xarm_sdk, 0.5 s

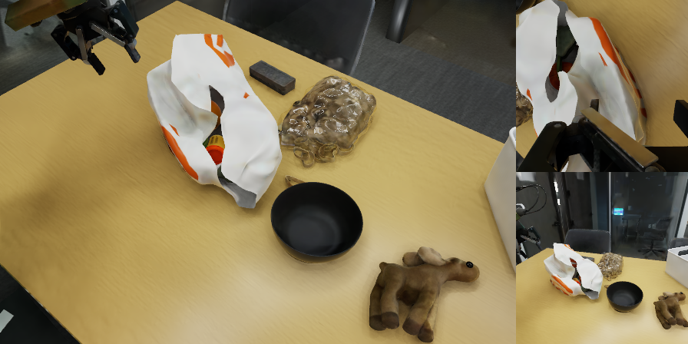R 495 167 253, 20 -32 -92, -59 71 -38, 73. Camera 138 -466 735, 51 42 -75, 65 -76 1
arm.set_servo_cartesian([494.9, 167.1, 252.8, -157.6, -2.7, -141.6])
arm.set_gripper_position(709)

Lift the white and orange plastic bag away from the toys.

arm.set_servo_cartesian([517.9, 220.4, 234.9, -153.1, -7.1, -129.9])
arm.set_gripper_position(655)
